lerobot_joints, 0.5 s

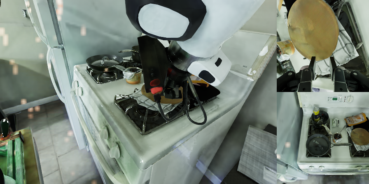R joints -6 1 -19 -125 40 121 -19, 538 -116 115, 26 48 -84, -41 -73 -55, 30. Camera 231 -365 341, 53 66 -53, 79 -61 4
{"j1.pos": -5.5, "j2.pos": 0.5, "j3.pos": -19.0, "j4.pos": -125.0, "j5.pos": 40.2, "j6.pos": 121.3, "j7.pos": -18.8, "grip.pos": 34}

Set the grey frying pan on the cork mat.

{"j1.pos": -3.5, "j2.pos": -15.6, "j3.pos": -13.7, "j4.pos": -140.0, "j5.pos": 36.2, "j6.pos": 127.8, "j7.pos": -8.0, "grip.pos": 34}
